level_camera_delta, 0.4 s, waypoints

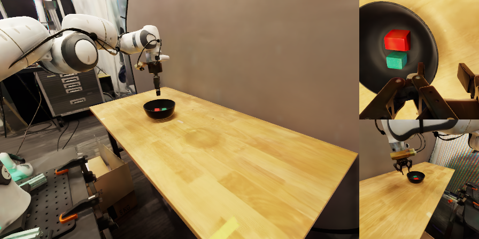R -141 319 965, 3 97 -23, -11 23 97, 45. Camera 417, -3 45 89, 100 6 0

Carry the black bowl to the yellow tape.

R501524494500501500499
